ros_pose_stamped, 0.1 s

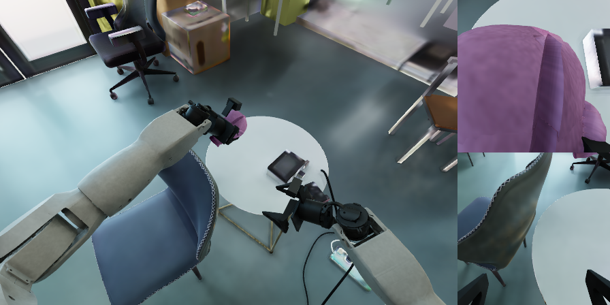R 438 -73 843, 47 75 -47, 85 -53 0, 89. L 694 46 849, 40 -49 -77, -73 -68 5, 50. Base. Camera 160 58 1455, 59 0 -80, 0 -100 0
right_pose: {position: {x: 0.4379, y: -0.0726, z: 0.8429}, orientation: {x: -0.749, y: -0.416, z: -0.451, w: 0.252}}
right_gripper: {position: 0.0890}
left_pose: {position: {x: 0.6941, y: 0.0460, z: 0.8490}, orientation: {x: 0.865, y: -0.370, z: 0.299, w: 0.157}}
left_gripper: {position: 0.0503}
base: {forward: 0.0000, left: 0.0000, turn_left: 0.000}

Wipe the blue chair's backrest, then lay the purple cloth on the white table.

right_pose: {position: {x: 0.4379, y: -0.0726, z: 0.8429}, orientation: {x: -0.748, y: -0.416, z: -0.451, w: 0.252}}
right_gripper: {position: 0.0897}
left_pose: {position: {x: 0.7165, y: 0.0152, z: 0.7977}, orientation: {x: 0.876, y: -0.375, z: 0.269, w: 0.138}}
left_gripper: {position: 0.0449}
base: {forward: 0.0000, left: 0.0000, turn_left: -0.001}
